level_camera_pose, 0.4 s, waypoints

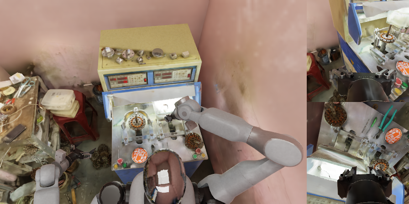R 80 928 511, -26 90 36, -83 -2 -55, 36. L -402 1062 393, 34 60 72, 91 -2 -41, 101. Camera 1226, 0 83 56, 100 1 0
R520732378474590536417498445036 L400765348534560572591498459101

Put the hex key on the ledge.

R523734404470589535423499436036
